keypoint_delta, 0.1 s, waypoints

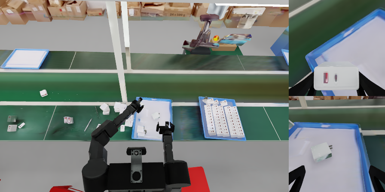R 195 1222 568, -2 33 94, 100 2 2, 99. L -8 1215 751, 45 56 69, 76 15 -63, 55. Camera 1338, 2 82 57, 100 -2 0

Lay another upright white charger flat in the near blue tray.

R498499501 L527522508498498503503503496
